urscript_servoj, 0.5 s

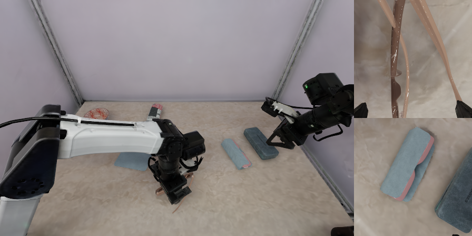R joints 5 75 63 -53 -19 -36, 296 -316 172, 35 36 -86, 71 -70 -1, 59. L joints -63 125 99 -65 0 -7, 188 31 44, -1 3 -100, -83 -55 -1, 94. Camera -87 3 579, 76 0 -64, 0 -100 0
servoj([0.0930, 1.3150, 1.0948, -0.9256, -0.3366, -0.6294]) # right
rq_move(96) # right
servoj([-1.1011, 2.1847, 1.7283, -1.1342, -0.0072, -0.1198]) # left
rq_move(3) # left

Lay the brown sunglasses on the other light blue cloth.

rq_move(95) # right
servoj([-1.1017, 2.2153, 1.7969, -1.1614, -0.0095, -0.1445]) # left
rq_move(16) # left
